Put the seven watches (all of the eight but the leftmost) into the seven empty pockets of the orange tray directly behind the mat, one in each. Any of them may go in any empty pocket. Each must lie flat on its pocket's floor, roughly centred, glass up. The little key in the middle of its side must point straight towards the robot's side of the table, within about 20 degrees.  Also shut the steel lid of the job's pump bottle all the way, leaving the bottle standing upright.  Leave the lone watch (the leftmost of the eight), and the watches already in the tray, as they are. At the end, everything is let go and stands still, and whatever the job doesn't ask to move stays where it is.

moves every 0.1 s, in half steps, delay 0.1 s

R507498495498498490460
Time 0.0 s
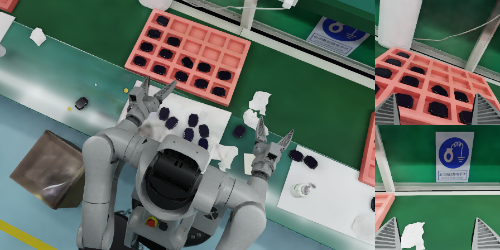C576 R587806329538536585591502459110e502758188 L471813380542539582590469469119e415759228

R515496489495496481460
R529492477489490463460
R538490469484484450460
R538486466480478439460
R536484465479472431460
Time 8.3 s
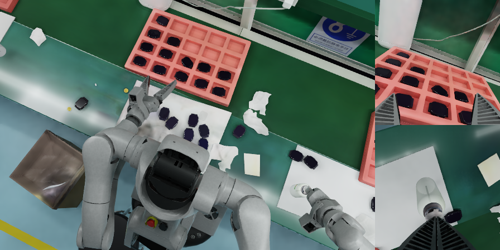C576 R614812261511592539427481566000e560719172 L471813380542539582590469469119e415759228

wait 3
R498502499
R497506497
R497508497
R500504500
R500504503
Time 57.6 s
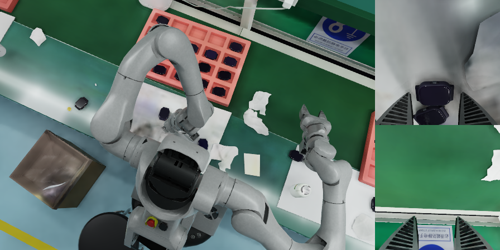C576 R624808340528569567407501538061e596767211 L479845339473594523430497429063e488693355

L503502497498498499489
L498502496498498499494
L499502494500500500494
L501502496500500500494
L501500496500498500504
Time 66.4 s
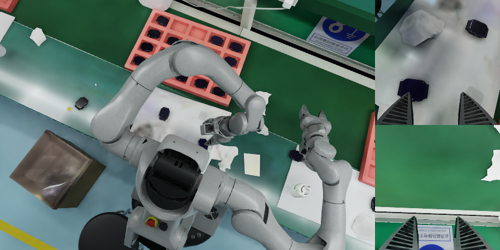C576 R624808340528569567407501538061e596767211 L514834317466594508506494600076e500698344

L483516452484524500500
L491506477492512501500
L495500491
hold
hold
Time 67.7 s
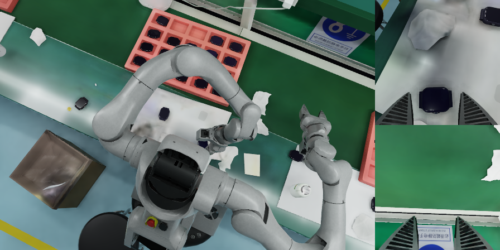C576 R624808340528569567407501538061e596767211 L512840312466594503508499600076e500705347

L500526500e497528513
L500518500e497524513
L500512500
L502506501501498498475
L502502504501498498475
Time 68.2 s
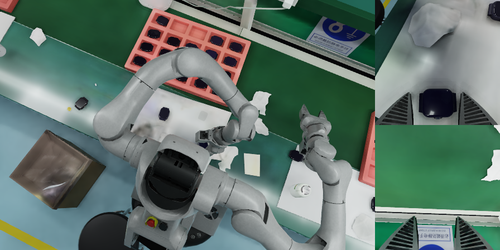C576 R624808340528569567407501538061e596767211 L511844311466594502506500600063e500710349

L500500503500500500490
L500500503500500500494
L500500503500500500494
L500500503500500500494
L500500500500500500504
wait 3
L500484500
L500466500
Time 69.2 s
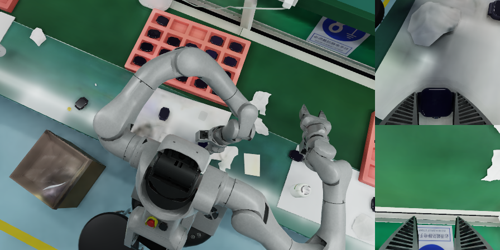C576 R624808340528569567407501538061e596767211 L512844312467594502506500600058e499708351

L492458525500476503500
L486458548498454506500
L487464572498434506500
L489468579498424506500
L493472587502418504500
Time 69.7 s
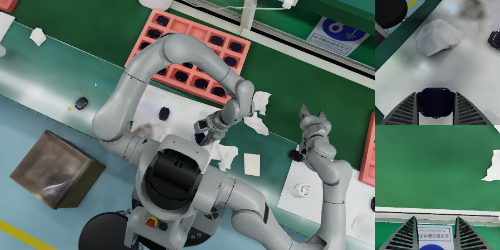C576 R624808340528569567407501538061e596767211 L508834322464592485466501594058e488701358

L494476586503418505500
L494478586503420505500
L496480590506420505500
L495482594507420504500
L495484597507420504500
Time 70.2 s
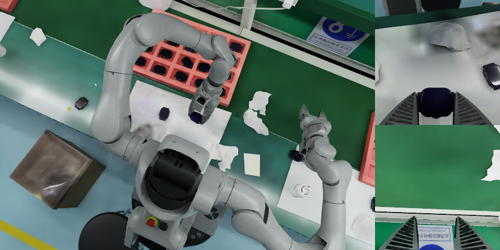C576 R624808340528569567407501538061e596767211 L506830343476591466413495548058e469695367

L495484594507420504500
L494486596507420504500
L494488596507420504500
L494490599507420501500
L496490600508420499500
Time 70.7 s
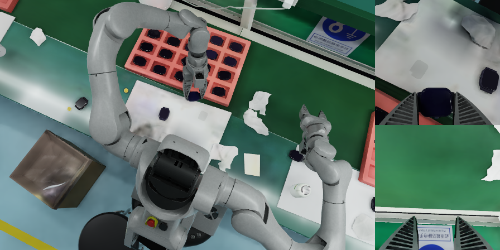C576 R624808340528569567407501538061e596767211 L505828366499593462403491479058e451690370

L494490601508420499500
L490492603508422499500
L489494605508422499500
L489496605508422496500e430504494
L486498605508424496500e427512494
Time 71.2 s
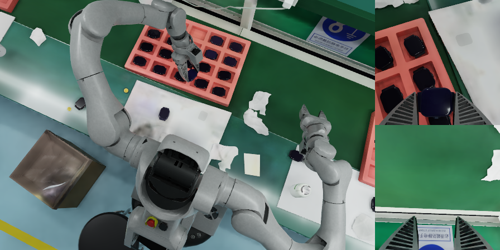C576 R624808340528569567407501538061e596767211 L503827392522595477439495421058e436688369

L483500603508422494500
L481504601508422494500
L479504602506422492500
L479504602506424492500
L474510601506426492500
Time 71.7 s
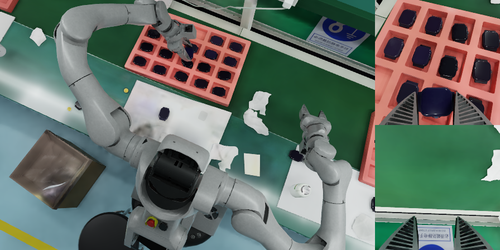C576 R624808340528569567407501538061e596767211 L501827420537593505504503400058e423693368

L471514598505426494500e471538507
L468516593504426495500e481542510
L461526585501426496500
L463526583498428496500
L467522587498430496500
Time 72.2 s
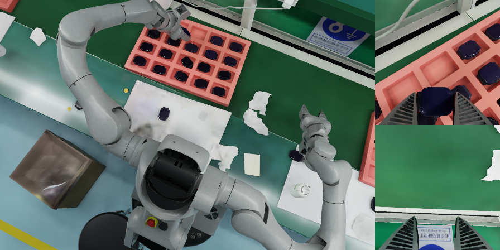C576 R624808340528569567407501538061e596767211 L494829448529590533570503429058e422701371

L471520580495436496500
L474518569494444498500e538536521
L481514549496460499500e527530514
L479524522494474501500
L491512511497488500500
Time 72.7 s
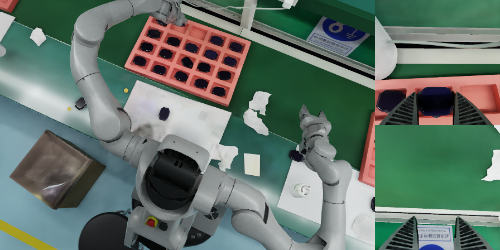C576 R624808340528569567407501538061e596767211 L488832461517591538592499460058e428707375

L499502504
hold
hold
L500512497
L499522494500502500500
L498532493
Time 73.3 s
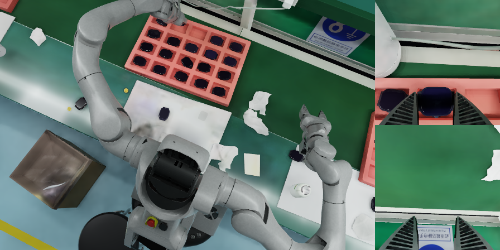C576 R624808340528569567407501538061e596767211 L489834462517591539592499460058e429708375

L497538495
L498536496
L498530499
L498520499
L497512500
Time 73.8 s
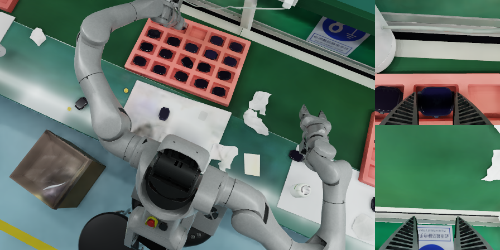C576 R624808340528569567407501538061e596767211 L488841461518591538592499460058e430711376

L497506500500502500514
L497504500500502500505
hold
hold
L497502500
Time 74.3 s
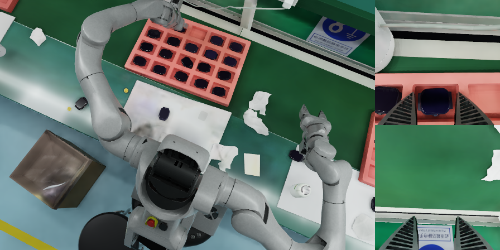C576 R624808340528569567407501538061e596767211 L488841461518591538591499459063e430711376

hold
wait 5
L498486499
L498468499
L497454469496512507500
L494448438494526513500
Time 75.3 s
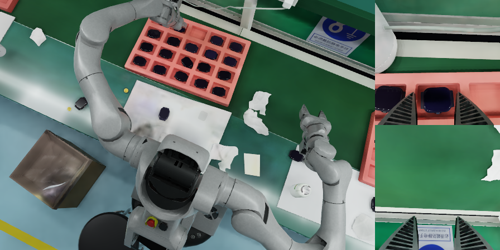C576 R624808340528569567407501538061e596767211 L488838458517592536590501456063e429709375

L488450410492538522515
L485456392491544526515
L486464385491548529509e474472484
L483470382491548529500e482480488
L475490376489546530500
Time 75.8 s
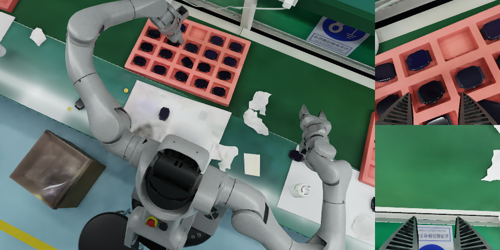C576 R624808340528569567407501538061e596767211 L483830427504598522561515422077e426699372

L478490378489546530500
L484490381489546530500
L484496378489544530500
L485502374487542531500
L485504374487542531500
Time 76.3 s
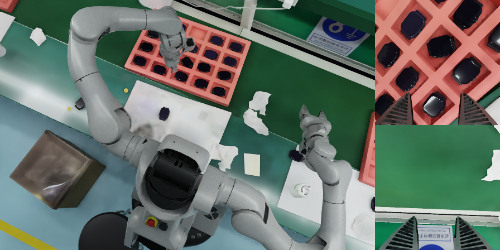C576 R624808340528569567407501538061e596767211 L478830398486598513527517405077e434694371

L486506375487542531500
L485508376487540531500e618470486
L485512376487540531500e637476475
L490512377486540530500
L488514389487536528500
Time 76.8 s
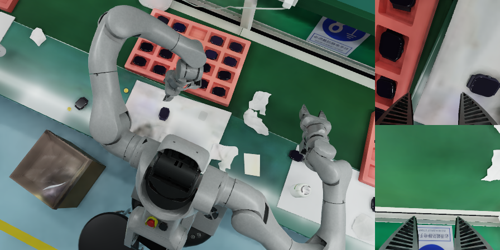C576 R624808340528569567407501538061e596767211 L473833366463592510489507401077e460690368

L487516399488532527500
L490512427492522519500e599510452
L495508452494514513500e572502456
L502502481499506504500
L504500495
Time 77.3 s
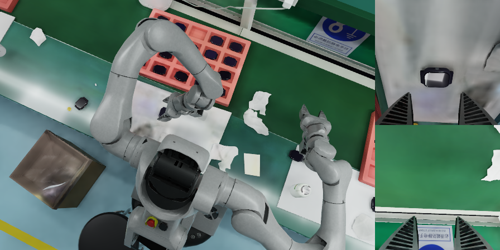C576 R624808340528569567407501538061e596767211 L470836350451586511472497404077e481692360

hold
hold
hold
hold
hold
hold
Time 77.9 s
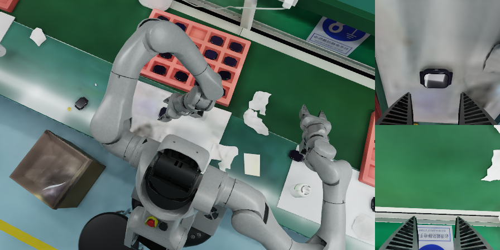C576 R624808340528569567407501538061e596767211 L471836349451587511472497404077e482692359

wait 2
L500512500500504500500
L500522500
L500532500500504500500
L502538501500504500500e529522490
L502534501e529518487
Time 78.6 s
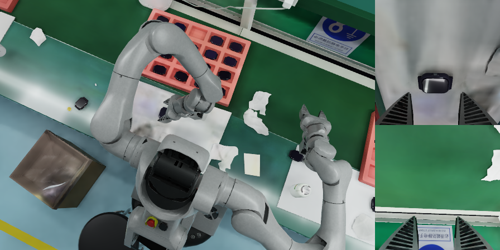C576 R624808340528569567407501538061e596767211 L470842349452587513470497405077e485695359

L504526498
L503518500
L501514498
L500508500500500500475
L502504501500500500475e509500492
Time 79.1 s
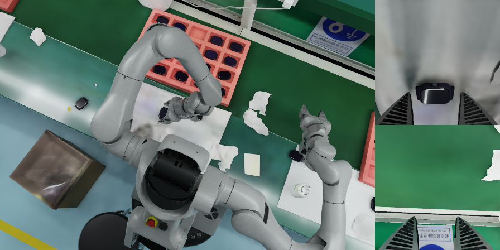C576 R624808340528569567407501538061e596767211 L470845349451587513470497405063e487697358

L502502501500500500489e508498494
L503502503500500500495
L503502503500500500495
L503502503500502500495
L502502501500502500505
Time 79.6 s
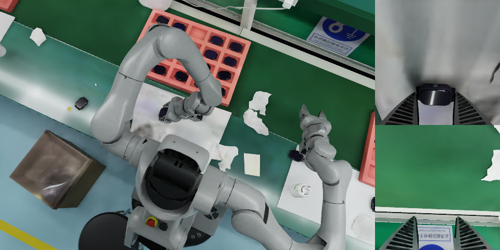C576 R624808340528569567407501538061e596767211 L470845349451586513470497405058e486695357

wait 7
L502484501
L503468503
L515450533505506488500
L527444561506510477500
L544448591510518466500
L550454600509522464500e374436524
